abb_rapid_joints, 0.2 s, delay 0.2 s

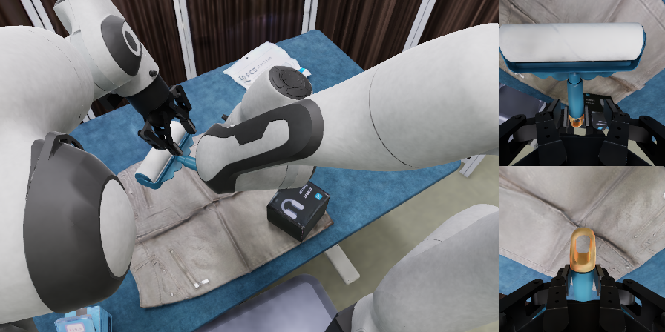R joints 11 -15 18 -160 46 166 81, 408 -58 190, 30 28 -91, -67 75 1, 28. L joints -4 10 -16 -114 -22 111 -97, 475 -12 242, -31 -30 -90, 66 -75 2, 52. Camera -53 94 903, 51 -25 -83, -44 -90 0
T_ROB_R: MoveAbsJ [11.0,-14.9,18.5,-160.2,45.7,165.8,80.7], vmax, fine, tool0;
T_ROB_R: g_MoveTo 28.2;
T_ROB_L: MoveAbsJ [-4.3,10.3,-16.5,-114.4,-21.7,111.4,-96.6], vmax, fine, tool0;
T_ROB_L: g_MoveTo 51.9;

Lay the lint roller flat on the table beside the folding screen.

T_ROB_R: MoveAbsJ [11.3,-18.9,8.7,-164.5,48.3,163.9,67.6], vmax, fine, tool0;
T_ROB_R: g_MoveTo 0.3;
T_ROB_L: MoveAbsJ [-4.0,5.9,-16.7,-116.8,-20.2,111.1,-89.2], vmax, fine, tool0;
T_ROB_L: g_MoveTo 52.3;
